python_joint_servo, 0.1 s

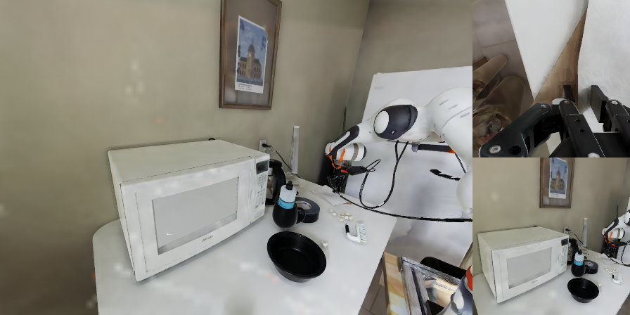R joints -63 60 -1 -68 2 129 -40, 674 339 25, 0 0 -100, -90 43 0, 25. Camera -464 259 495, 76 58 -29, 61 -79 4
arm.servo_j([-1.092, 1.039, -0.020, -1.192, 0.033, 2.245, -0.696])
arm.gripper.move(0.025)

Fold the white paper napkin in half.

arm.servo_j([-1.091, 0.984, -0.021, -1.221, 0.032, 2.218, -0.695])
arm.gripper.move(0.026)
